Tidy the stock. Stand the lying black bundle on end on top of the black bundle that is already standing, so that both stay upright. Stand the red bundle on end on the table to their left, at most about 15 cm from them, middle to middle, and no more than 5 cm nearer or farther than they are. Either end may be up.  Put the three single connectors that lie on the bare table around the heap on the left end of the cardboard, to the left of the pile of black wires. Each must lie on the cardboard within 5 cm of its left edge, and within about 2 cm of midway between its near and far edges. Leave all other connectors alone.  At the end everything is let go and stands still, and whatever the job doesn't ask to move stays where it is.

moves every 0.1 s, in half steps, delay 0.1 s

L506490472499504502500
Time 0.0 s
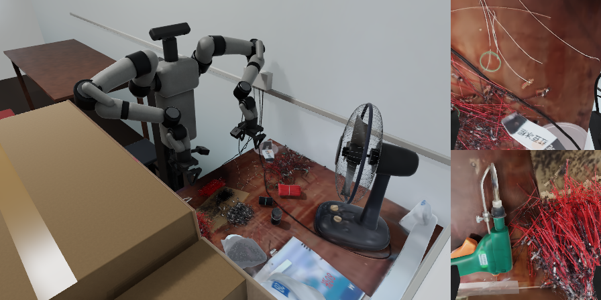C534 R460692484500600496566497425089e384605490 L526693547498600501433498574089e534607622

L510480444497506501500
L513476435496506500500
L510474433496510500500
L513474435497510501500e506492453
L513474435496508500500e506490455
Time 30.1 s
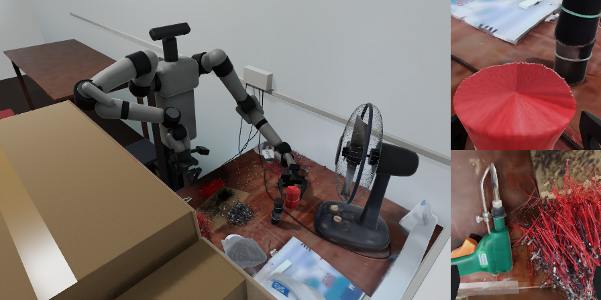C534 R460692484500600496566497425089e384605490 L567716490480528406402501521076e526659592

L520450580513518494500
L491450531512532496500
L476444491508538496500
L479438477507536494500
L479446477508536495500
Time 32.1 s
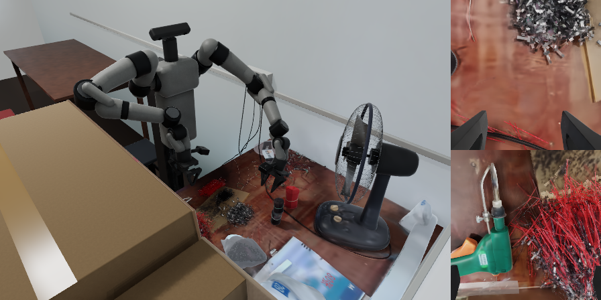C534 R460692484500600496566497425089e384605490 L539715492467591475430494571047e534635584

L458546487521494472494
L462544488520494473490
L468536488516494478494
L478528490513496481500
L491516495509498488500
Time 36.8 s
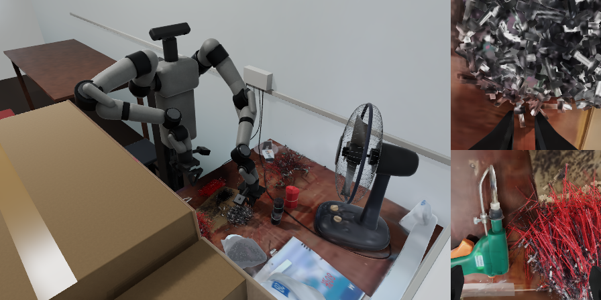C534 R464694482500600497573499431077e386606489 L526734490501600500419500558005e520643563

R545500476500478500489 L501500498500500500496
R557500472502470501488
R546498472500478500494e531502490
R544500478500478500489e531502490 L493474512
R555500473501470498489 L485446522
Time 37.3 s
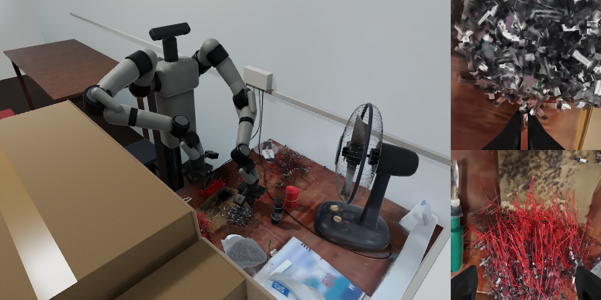C534 R475694475501600497585498447060e394609486 L524733491500600501418500558004e521642565

R542504479502478501494 L492452516498502499496
R540502478500480500489 L491478531498502499496
R545506476502474501489 L473498556
R545504476500478500494 L467504556
R544504480500478500489 L467508554501502503496
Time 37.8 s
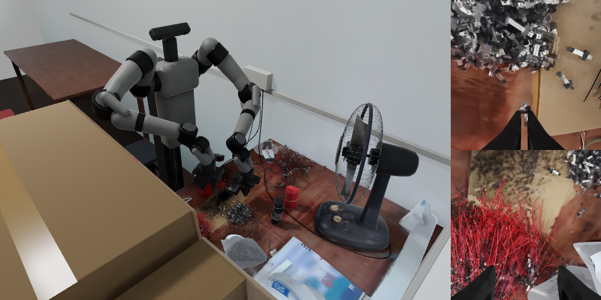C534 R486695468500600498594499465041e402612484 L518725499500600499420501560004e526640573

R540506483502476501488 L471504549
R539504480502480501494 L469506548
R526504486501486503500 L478506537502502501496
R514504497502494501500 L486514527
R504502501 L489518519
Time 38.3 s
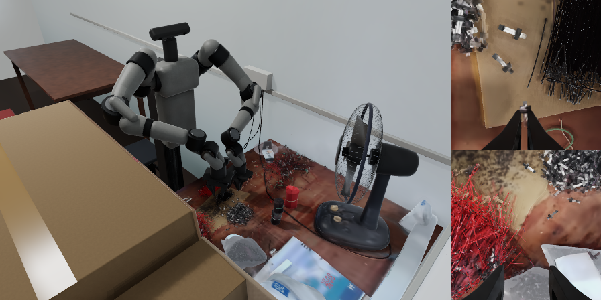C534 R493696465500600499598500480029e408615482 L513726508500600499421501561004e528643579

L489522517
L489518513
L491514512
L494510511e501498503
L495510509e501496503
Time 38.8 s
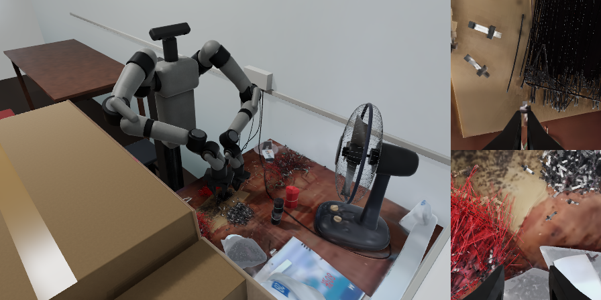C534 R493696465500600500598500480029e408616482 L510730511499600499421500561004e528645581

L497510509
L501506503498502499496
L499506504
L499504502
hold
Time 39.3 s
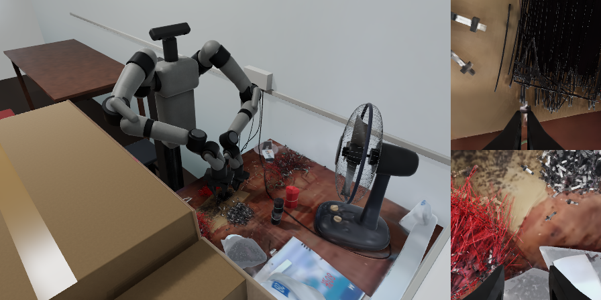C534 R493696465500600500598500480029e408616482 L511732512500600500421500561004e528645581

hold
hold
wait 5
L503502503
L504504506
L504504506500498500514
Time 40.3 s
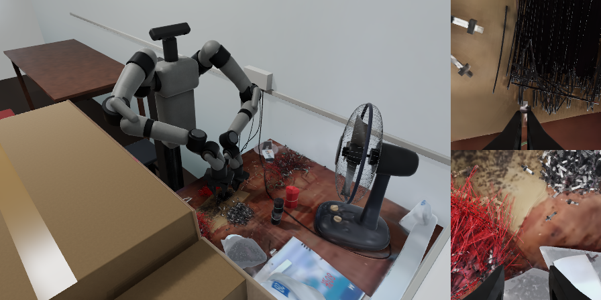C534 R493696465500600500598500480029e408616482 L511732513500600499421500561004e528645582

L503502503500500500509
L500500500500500500507
hold
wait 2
L508468501
L513440500
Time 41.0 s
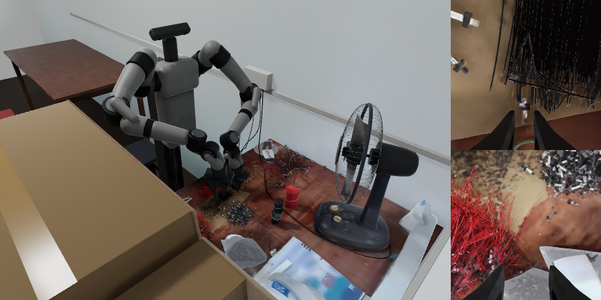C534 R493696465500600500598500480029e408616482 L510732513499600499421500562013e529643583

L520426499500502500500
L544438503501506498500
L561448508503508499500
L569454510503508499500
L567456508501508498500
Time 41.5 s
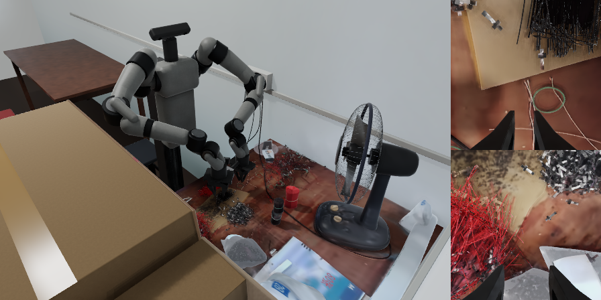C534 R493696465500600500598500480030e408616482 L519717514499600499425500566013e534631586

L569458508500510500500
L571458509501510498500
R504516495500510500500 L576456509501508496500
R507532492500522500500 L572456507501510498500
R510542491500528500500 L572458507501510498500
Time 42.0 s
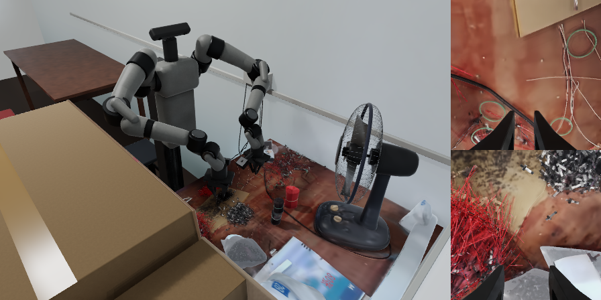C534 R493699464499600500596501473030e409617482 L534707515498600499432499573013e537619592

R513542494498526499500 L576456509500510496500
R514542492498526499500 L574454506499510497500
R512542492498526499500 L573452504499508497500
R511544493500526500500 L575452504499508497500
R512540492499526497500 L570454507501510498500
